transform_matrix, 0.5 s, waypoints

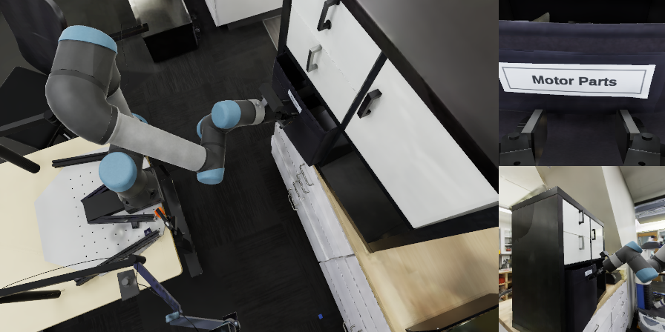R 601 -15 277, 81 9 -57, 11 -99 0, 45. Camera 275 -468 1231, 12 31 -94, 93 -38 -1
matrix: 0.571 0.109 0.814 0.601 0.064 -0.994 0.088 -0.015 0.819 0.002 -0.574 0.277; gripper: 0.045

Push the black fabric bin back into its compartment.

matrix: 0.569 0.109 0.815 0.626 0.066 -0.994 0.087 -0.012 0.820 0.004 -0.573 0.276
